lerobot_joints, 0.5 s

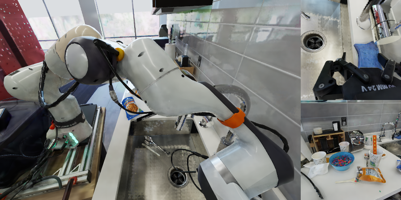R joints -29 62 -20 -75 68 114 21, 616 -376 171, 43 50 -76, 90 -30 31, 88. Camera 301 -528 715, 15 82 -55, 98 -21 -4
{"j1.pos": -28.8, "j2.pos": 61.8, "j3.pos": -19.9, "j4.pos": -74.9, "j5.pos": 67.7, "j6.pos": 113.7, "j7.pos": 20.7, "grip.pos": 100}

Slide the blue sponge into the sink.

{"j1.pos": -28.7, "j2.pos": 58.1, "j3.pos": -20.0, "j4.pos": -80.7, "j5.pos": 69.0, "j6.pos": 115.6, "j7.pos": 17.8, "grip.pos": 100}
